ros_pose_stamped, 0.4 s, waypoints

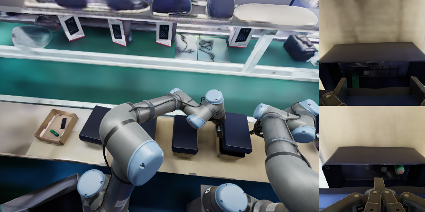R 352 -491 162, 2 37 -93, -100 7 0, 0. L 364 -320 147, -2 -37 -93, 100 -7 0, 88. Camera -117 6 1022, 57 4 -82, 9 -100 2
right_pose: {position: {x: 0.3520, y: -0.4913, z: 0.1620}, orientation: {x: -0.670, y: 0.718, z: 0.131, w: 0.139}}
right_gripper: {position: 0.0000}
left_pose: {position: {x: 0.3635, y: -0.3204, z: 0.1471}, orientation: {x: 0.717, y: 0.671, z: -0.138, w: 0.129}}
left_gripper: {position: 0.0876}

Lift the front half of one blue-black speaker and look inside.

right_pose: {position: {x: 0.3521, y: -0.4895, z: 0.1212}, orientation: {x: -0.670, y: 0.717, z: 0.134, w: 0.140}}
left_pose: {position: {x: 0.3627, y: -0.3215, z: 0.1069}, orientation: {x: 0.717, y: 0.670, z: -0.140, w: 0.130}}
